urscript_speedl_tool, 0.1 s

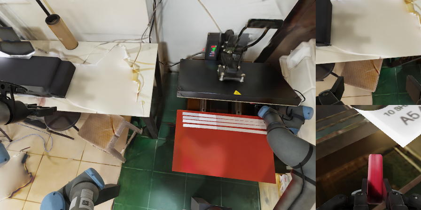R 604 1171 466, -56 67 48, 66 1 75, 23. L -500 619 253, 12 88 45, 98 -4 -18, 87. Camera 1183, -7 92 38, 100 7 0

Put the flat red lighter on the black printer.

speedl(in_tool([0.072, -0.115, -0.134, -0.15, 0.50, 0.22]), a=5) # right
rq_move(255) # right
speedl(in_tool([0.027, 0.213, 0.175, -0.55, 0.14, 0.78]), a=5) # left
rq_move(47) # left
